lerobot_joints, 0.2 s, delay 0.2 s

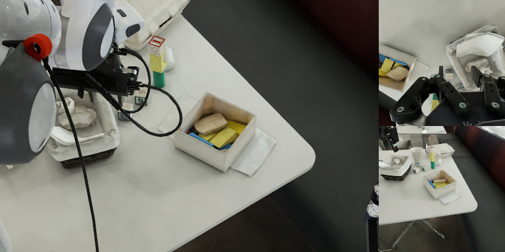R joints -9 -3 -10 -139 -2 141 -1, 476 -162 200, 8 -3 -100, 29 96 -1, 54. Camera -386 -210 1163, 62 -8 -78, -13 -99 0
{"j1.pos": -9.1, "j2.pos": -3.1, "j3.pos": -9.7, "j4.pos": -138.9, "j5.pos": -2.0, "j6.pos": 140.5, "j7.pos": -0.8, "grip.pos": 61}

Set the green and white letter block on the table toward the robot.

{"j1.pos": -9.7, "j2.pos": 8.1, "j3.pos": -9.9, "j4.pos": -131.1, "j5.pos": 2.6, "j6.pos": 147.7, "j7.pos": -5.0, "grip.pos": 61}
